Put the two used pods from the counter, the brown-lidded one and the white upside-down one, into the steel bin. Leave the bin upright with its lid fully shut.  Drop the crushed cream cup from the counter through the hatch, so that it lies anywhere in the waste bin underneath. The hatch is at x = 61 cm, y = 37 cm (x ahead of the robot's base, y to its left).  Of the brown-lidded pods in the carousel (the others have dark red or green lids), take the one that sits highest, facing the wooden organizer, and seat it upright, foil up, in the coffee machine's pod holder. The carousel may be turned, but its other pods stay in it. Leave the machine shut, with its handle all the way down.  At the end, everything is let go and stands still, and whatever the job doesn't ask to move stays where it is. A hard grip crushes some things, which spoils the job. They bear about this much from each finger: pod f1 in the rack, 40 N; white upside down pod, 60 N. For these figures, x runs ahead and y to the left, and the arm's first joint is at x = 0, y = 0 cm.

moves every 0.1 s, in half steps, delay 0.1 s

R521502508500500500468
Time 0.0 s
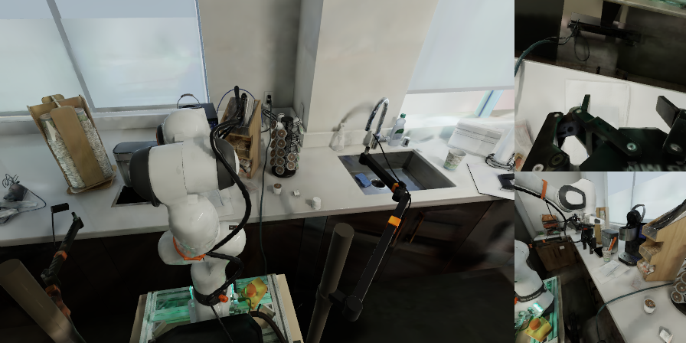C537 R442681461502599485405497469088e462578359

R543504516502498499468
R588508534504496501470
R627510551506494500479
R655512563507494502488
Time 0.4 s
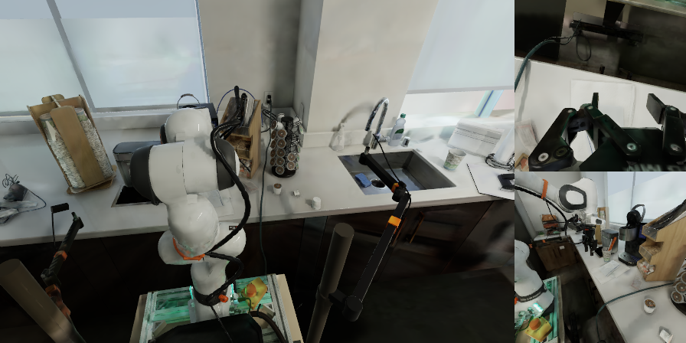C537 R448682463502599486405498468064e462578360

R665514569507492502500
R670512576507492502500
R668512578506490500500
R669512580506490498500
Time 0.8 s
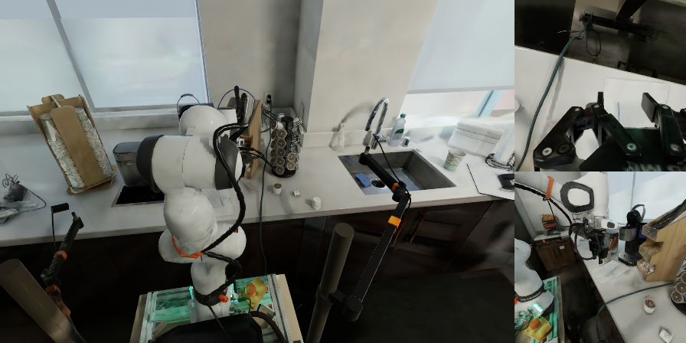C537 R472684470500600490406497466056e463578365

R669512582506490498500
R672512583506490498500
R674512585506490498500
R674512585506490498500
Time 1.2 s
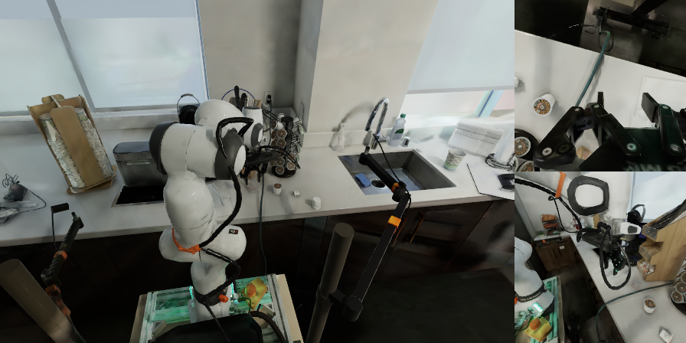C537 R493686478500600494407497463056e465577374

R671514586506490500500
R669516588504492501500
R672518590504492501500
R670536590504492501500
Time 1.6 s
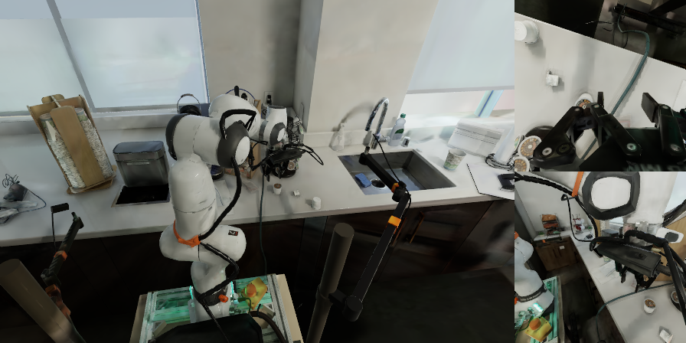C537 R521688488500600497409499460056e469580392

R667552589506492500500
R640578576504492499500
R617598567501494498500
R581588553
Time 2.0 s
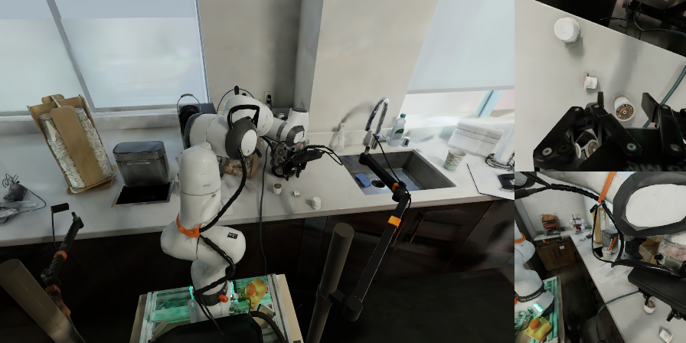C537 R543696497499600500409499458056e474587409

R555570544
R532538536
R520510532
R512494526507498502500
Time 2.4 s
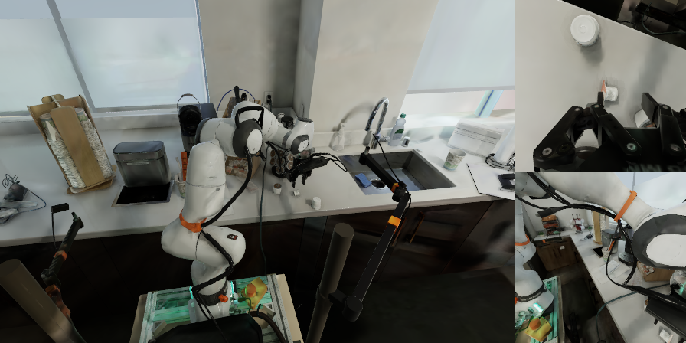C537 R550707500501600497410499457056e477594420

R509488522507498502500
R507490517505498503500
R507494515
R504496511
